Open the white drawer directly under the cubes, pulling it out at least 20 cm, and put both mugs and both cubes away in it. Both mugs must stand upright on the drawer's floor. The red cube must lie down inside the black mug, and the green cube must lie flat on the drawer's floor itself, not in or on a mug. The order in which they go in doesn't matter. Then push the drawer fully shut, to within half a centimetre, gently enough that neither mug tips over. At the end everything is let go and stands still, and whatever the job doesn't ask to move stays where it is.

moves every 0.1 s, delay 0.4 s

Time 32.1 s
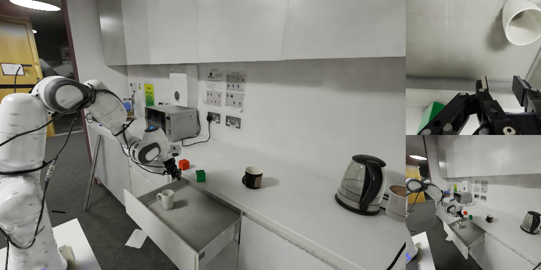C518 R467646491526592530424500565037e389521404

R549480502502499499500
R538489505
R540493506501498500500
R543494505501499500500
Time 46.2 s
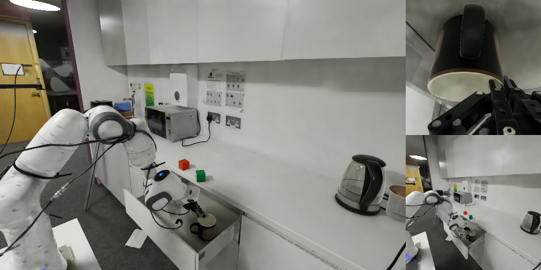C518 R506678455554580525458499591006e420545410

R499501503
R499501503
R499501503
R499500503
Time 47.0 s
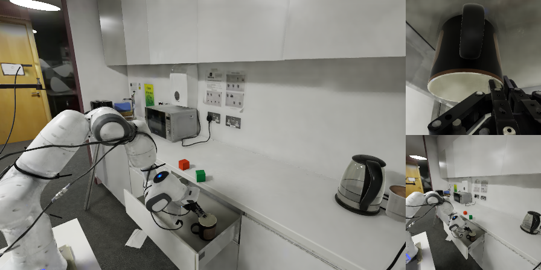C518 R507679455556579526458500591006e420547410

R498501502500499500525
R500498501500499499515
R502495499499499499506
R502494499
R502495498
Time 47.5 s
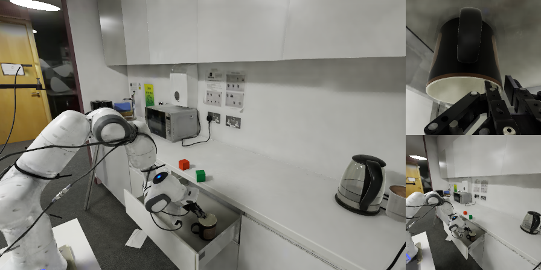C518 R506679456556578526458499591017e421548411

R500496498
R499497498
R499497498
R499497498
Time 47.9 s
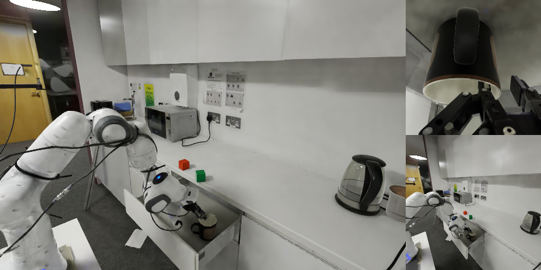C518 R506680457557578527458499591032e421548411

R498498498
R498478498
R497459498499500502500
R495438499497499506500
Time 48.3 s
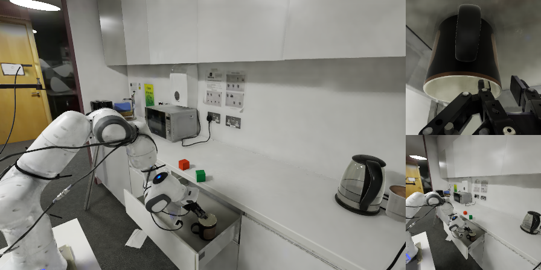C518 R507679457557578527457500590032e421548411

R491425501495498511500
R485418506494498513540
R480416511494497514540
R473422520494497515540
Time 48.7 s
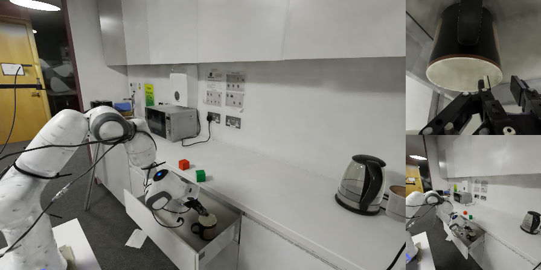C518 R509673457558577527457501591032e418544410

R471430526494497515532
R472439535493499515522
R476446540492499514513
R481459540492500512500
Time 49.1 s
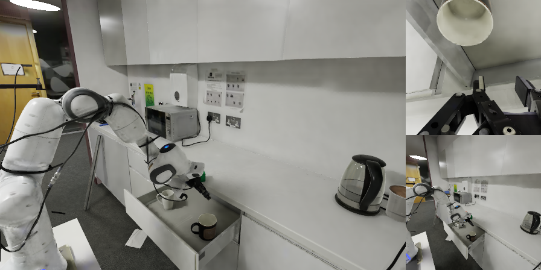C518 R508649460549584523455502589048e401528408

R486470538493501509500
R489478535492502508500
R495488524493502505500
R496491527493502505500
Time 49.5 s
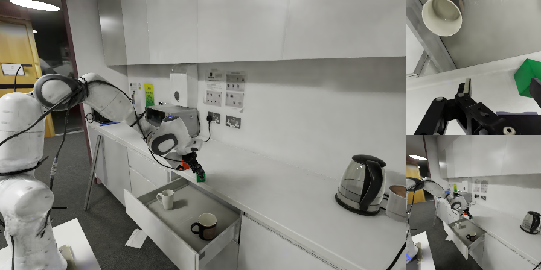C518 R499630470535591521450499587076e387520404

R496495531492502505500
R494495538492501506500
R497498533493502504500
R497500535493502504500
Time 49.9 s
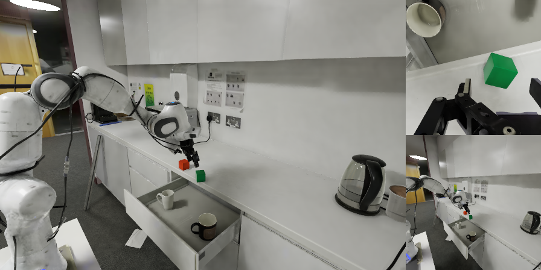C518 R491620482526595518448497585076e385519404

R495503537492502505500
R493503542492502506500
R497504536494502505500
R497506538494502505500
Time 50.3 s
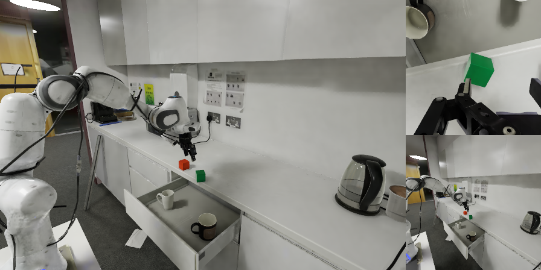C518 R486616491519597515446497584076e385521408

R495509539493503506500
R494509543493503507500
R497510538494503505500
R500512534495503504500
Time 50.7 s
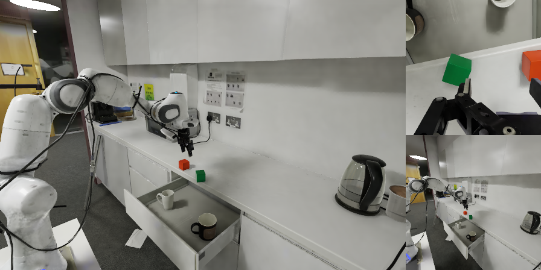C518 R480615502513599510444498583076e387525415

R502513529495503504500
R502512525495503504500
R504511522495503503500
R505511518496504502500
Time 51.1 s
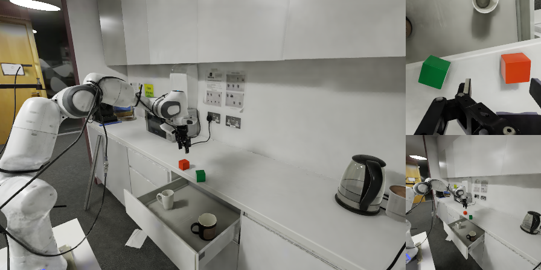C518 R475615513506600506443498582076e389531422

R506511515497504502500
R506510513497504502500
R506510511497504502500
R506510511497504502500
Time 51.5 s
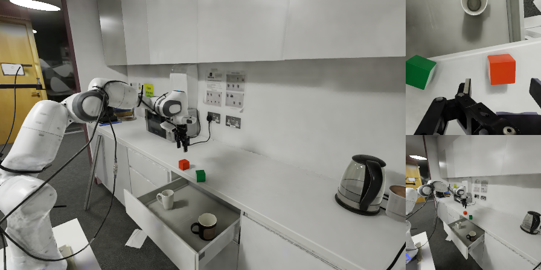C518 R472616520502600504442498581076e391537428

R506510511497505501500
R507510508497505501500
R508510505497505501500
R508509503498505500500
